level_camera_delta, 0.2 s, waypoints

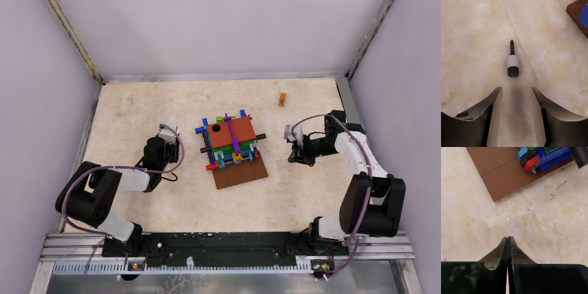R 213 830 421, -74 65 17, 22 -1 98, 0. L -214 900 521, 17 42 89, 97 8 -22, 33. Camera 945, -3 87 49, 100 3 0

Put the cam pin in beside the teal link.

L497491509497493491499
